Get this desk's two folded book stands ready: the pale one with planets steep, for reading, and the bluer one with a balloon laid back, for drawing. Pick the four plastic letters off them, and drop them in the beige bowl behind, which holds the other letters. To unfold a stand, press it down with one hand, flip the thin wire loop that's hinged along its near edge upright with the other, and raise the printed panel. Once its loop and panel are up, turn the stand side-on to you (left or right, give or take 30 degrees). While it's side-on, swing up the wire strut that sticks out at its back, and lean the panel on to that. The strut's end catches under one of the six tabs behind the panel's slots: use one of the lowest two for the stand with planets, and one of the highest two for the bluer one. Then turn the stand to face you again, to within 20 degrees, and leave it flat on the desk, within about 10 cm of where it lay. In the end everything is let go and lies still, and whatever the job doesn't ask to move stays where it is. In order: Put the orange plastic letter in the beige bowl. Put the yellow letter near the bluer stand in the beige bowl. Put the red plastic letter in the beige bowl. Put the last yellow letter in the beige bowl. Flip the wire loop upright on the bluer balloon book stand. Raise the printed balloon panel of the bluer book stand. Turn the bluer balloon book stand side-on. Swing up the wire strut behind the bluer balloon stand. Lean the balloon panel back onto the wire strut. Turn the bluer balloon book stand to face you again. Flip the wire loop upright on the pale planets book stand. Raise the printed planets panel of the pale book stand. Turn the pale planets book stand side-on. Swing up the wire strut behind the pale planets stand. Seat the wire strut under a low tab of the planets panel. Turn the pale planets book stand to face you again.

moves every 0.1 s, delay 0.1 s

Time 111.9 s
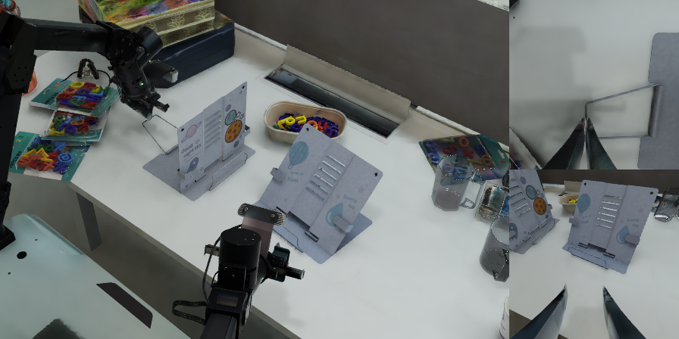C544 R508732444530544585594501467038 L444752554517597520576500435002

L504485497
L502492499
L502492499
L502492499
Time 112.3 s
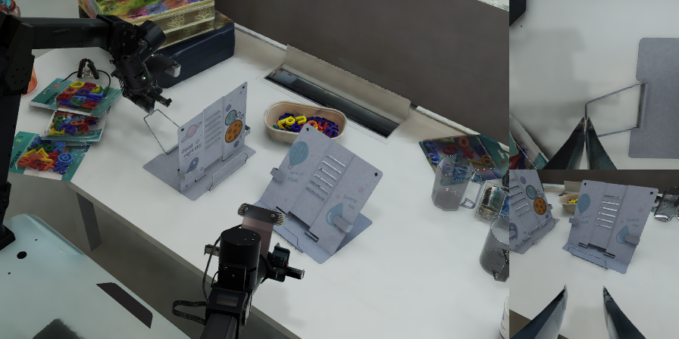C544 R508732444530544585594501467038 L445750553516597520576501435002

L502492499
L503493499
L502495500
L501497501
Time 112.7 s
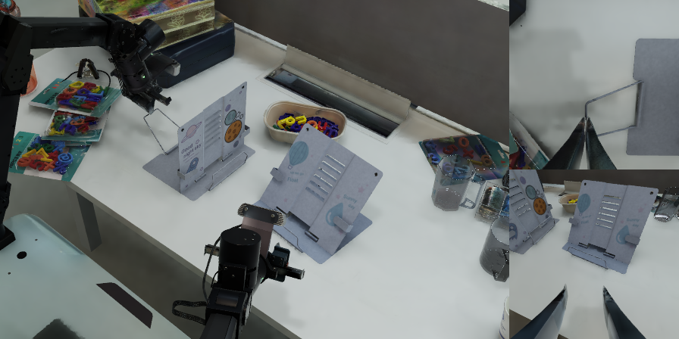C544 R508732444530544585594501467038 L445748553517596520576499435002

L501499501
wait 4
L502514500500500500514
L504529499500500500514
L502528498499500501509
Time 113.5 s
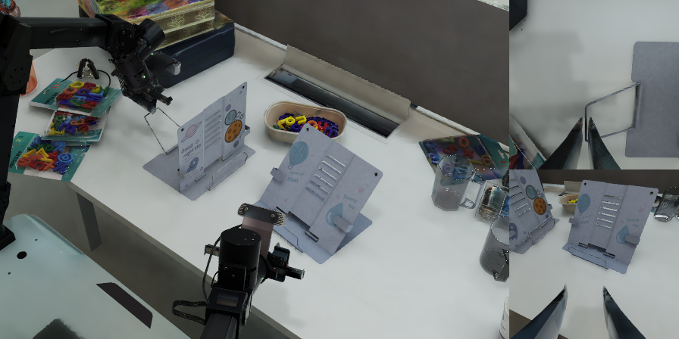C544 R508732444530544585594501467038 L446751553519596521576499436015

L503512495503505497500
L505496493509510492500
L513483487512514488505
L520476484513516487505
